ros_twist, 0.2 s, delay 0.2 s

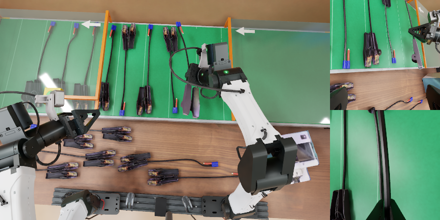R 468 -89 125, 38 44 -82, 2 -88 -47, 7. L 280 219 246, 56 -63 -54, -7 -69 72, 79. Camera 145 3 858, 25 -1 -97, 3 -100 2

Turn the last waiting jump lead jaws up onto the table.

right_twist: {linear: {x: -0.032, y: 0.046, z: 0.044}, angular: {x: 0.68, y: 0.06, z: -0.01}}
right_gripper: {position: 0.000}
left_twist: {linear: {x: 0.059, y: -0.118, z: -0.034}, angular: {x: -0.67, y: 0.23, z: -0.11}}
left_gripper: {position: 0.080}
